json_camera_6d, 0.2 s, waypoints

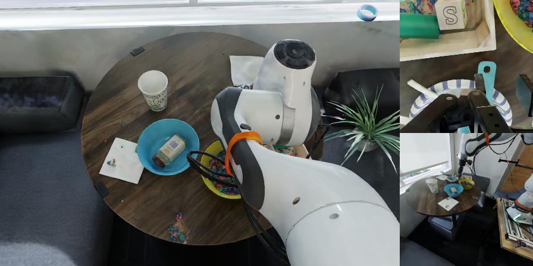R 147 -20 792, -2 33 94, -99 14 -7, 36. Camera 796, 0 -46 -89
{"arm": {"position": [0.147, -0.020, 0.792], "rotation": [0.157, 0.933, -0.324, -0.987, 0.140, -0.075], "gripper": 0.036}}

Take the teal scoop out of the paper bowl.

{"arm": {"position": [0.149, -0.019, 0.821], "rotation": [0.134, 0.924, -0.359, -0.991, 0.119, -0.064], "gripper": 0.036}}
